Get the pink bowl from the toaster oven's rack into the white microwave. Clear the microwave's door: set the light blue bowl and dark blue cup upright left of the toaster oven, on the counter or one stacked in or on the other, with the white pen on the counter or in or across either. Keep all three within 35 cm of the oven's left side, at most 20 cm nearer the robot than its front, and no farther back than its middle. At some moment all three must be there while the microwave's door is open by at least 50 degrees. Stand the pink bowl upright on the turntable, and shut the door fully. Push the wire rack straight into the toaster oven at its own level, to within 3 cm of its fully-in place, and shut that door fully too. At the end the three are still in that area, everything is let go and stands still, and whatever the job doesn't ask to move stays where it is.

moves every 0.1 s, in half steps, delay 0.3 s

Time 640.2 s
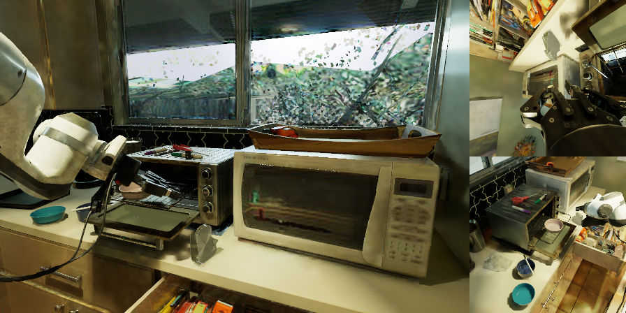C511 R461561426583552521474502597030e410490298

R701462464507500497500
R701466464507500497500
R703470469507500497500
R704472473505500495500
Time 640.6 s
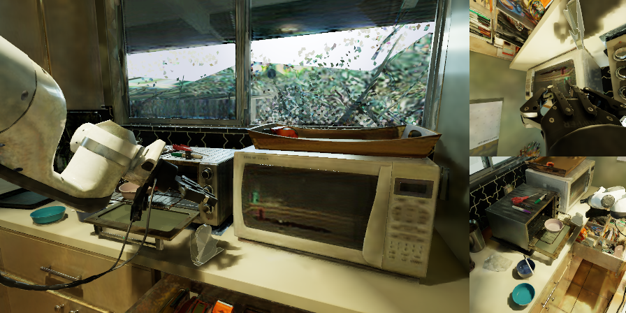C511 R487562419583552521474502597030e413496292

R706478475505500495500
R706482475505500495500
R708486473
R704490471
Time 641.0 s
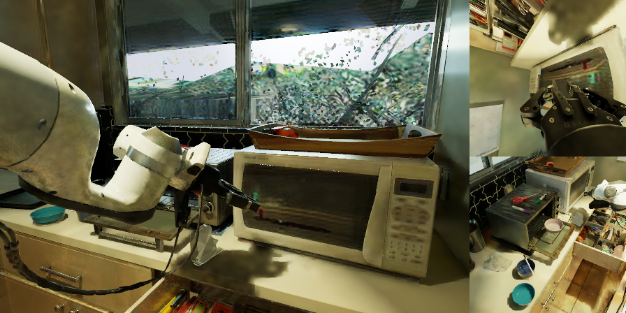C511 R514563411583552520475501597030e419502291

R703494469
R682498470
R664504473
R628508478502502500500
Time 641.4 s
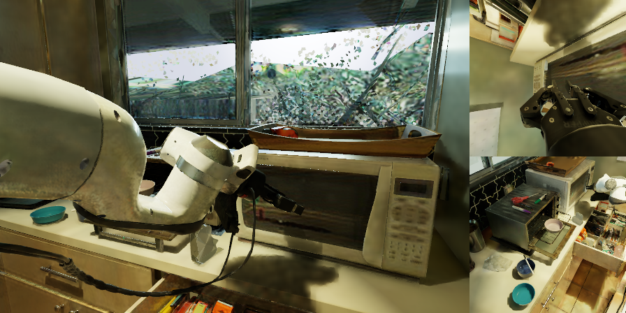C511 R540563407584551521476501597030e426510294

R602510482
R568510488
R546510488
R535510485
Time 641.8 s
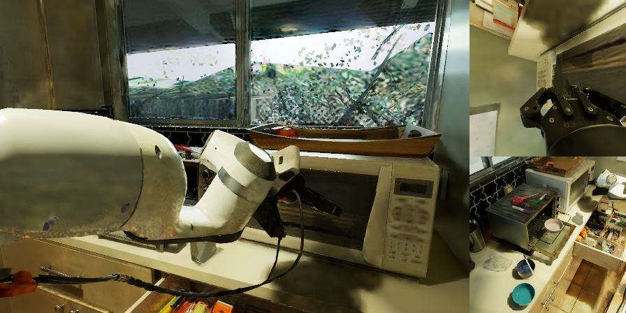C511 R559562403585549521475501597030e432519299

R531512482
R529512480
R527514480
R525514481
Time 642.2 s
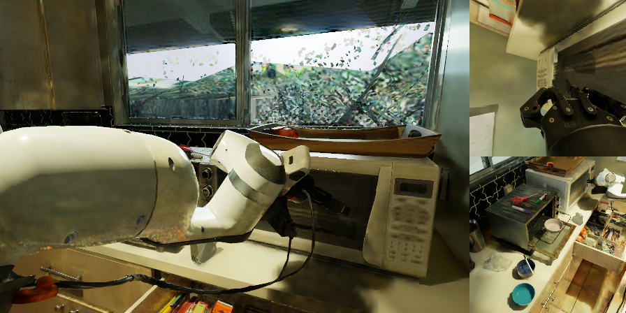C511 R563562404585549521475500597030e434522302

R525516481
R522514485
R515510492
R507506497
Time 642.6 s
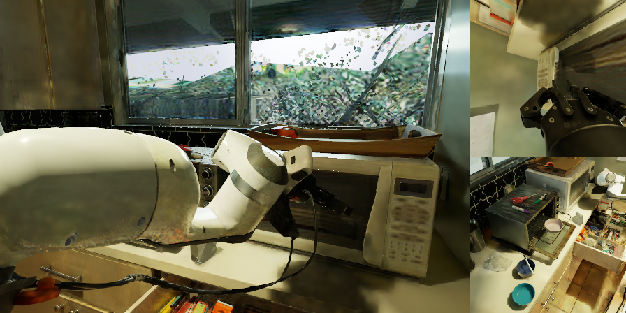C511 R565562403585549521476501597030e435523302

hold
R498496502
R498494500
R498494500
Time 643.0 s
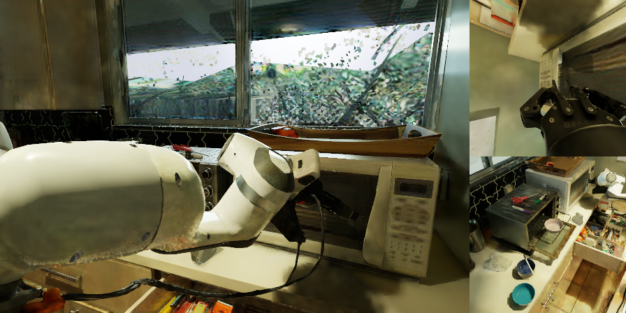C511 R567564402584550521476500597030e436525302

R498494498
R498496498
R498496498
R498496498
R498498498
R498498498
R499498496
R499498496
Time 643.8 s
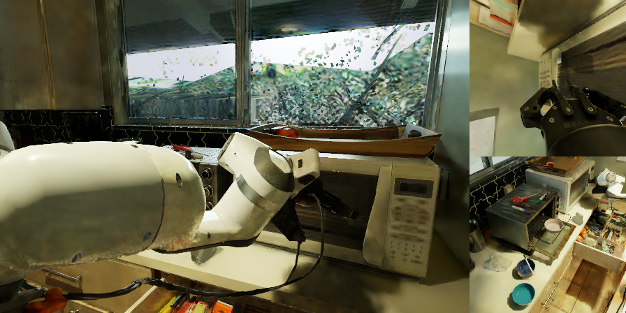C511 R567564402584550521476500597030e436525303

R499498496
R499500496
R499500496
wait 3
R496502499
R496502499
R515512506500500502492
R534522513500500502492
R554532518500502500494
R571540528
R574544535
R572548535
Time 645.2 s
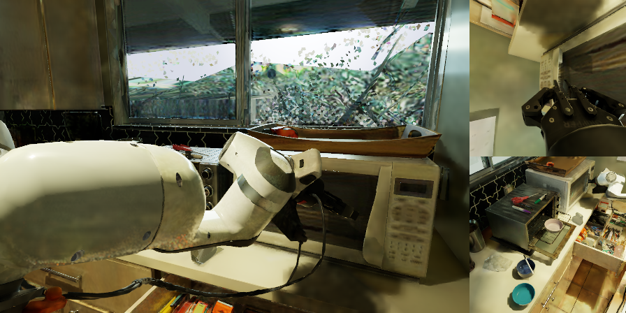C511 R568564401584551520476501597022e436526304

R561546527
R550542519
R538538516
R531536512
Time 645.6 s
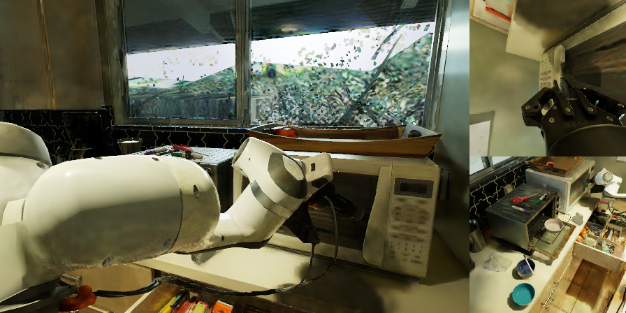C511 R576567404585550519477502597022e439530311

R523534511
R517532510
R513532510
R511532508
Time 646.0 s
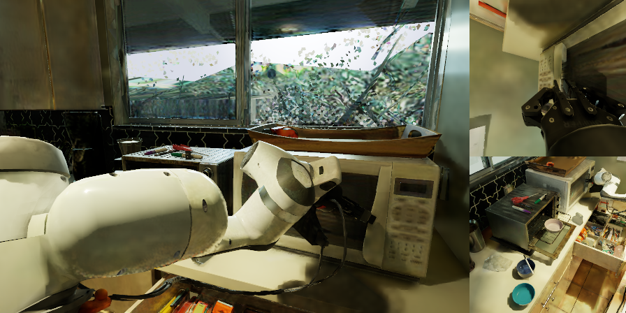C511 R580568405585550519477501597022e440534315

R509530507
R507522505
R506510503
hold
